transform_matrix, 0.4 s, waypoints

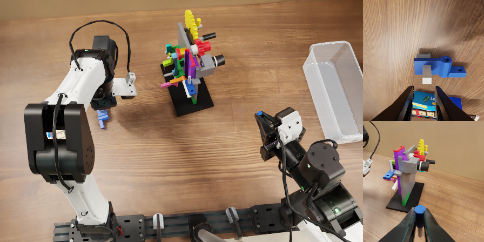R 217 -158 233, 90 39 -19, 40 -91 6, 10. L 365 265 76, 8 26 -96, -96 -23 -14, 25. Camera -41 47 891, 37 -2 -93, -8 -100 -1
right matrix: 0.155 0.402 0.902 0.217 0.128 -0.914 0.386 -0.158 0.980 0.056 -0.193 0.233; gripper: 0.010
left matrix: 0.255 -0.964 0.078 0.365 -0.938 -0.226 0.264 0.265 -0.237 -0.141 -0.961 0.076; gripper: 0.025

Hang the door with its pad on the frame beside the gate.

right matrix: 0.140 0.351 0.926 0.217 0.064 -0.936 0.345 -0.168 0.988 0.011 -0.154 0.240; gripper: 0.000
left matrix: 0.268 -0.960 0.079 0.364 -0.934 -0.239 0.266 0.265 -0.237 -0.145 -0.961 0.075
